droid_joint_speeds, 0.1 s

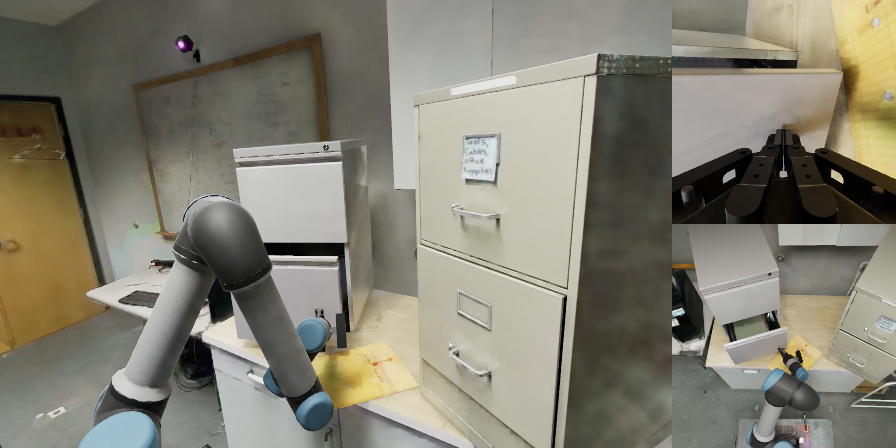R joints -210 -58 132 -206 -39 50, 608 31 115, 75 47 -46, -39 -24 -89, 1. Camera -190 -596 690, 80 55 -23, 55 -83 -8

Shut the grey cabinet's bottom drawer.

[0.12, 0.05, -0.16, 0.02, -0.16, 0.15, 1.00]
